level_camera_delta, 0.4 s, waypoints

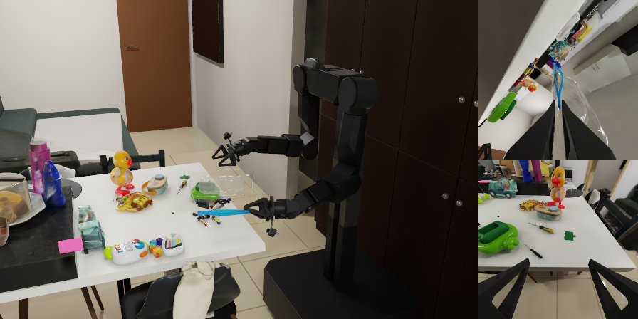R -101 738 2010, -87 37 -31, -34 -1 94, 99. L 30 746 1525, -99 -8 -10, 13 -70 -70, 10. Camera 820, 0 34 94, 100 0 0

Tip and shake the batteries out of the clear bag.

L501503499512501503490
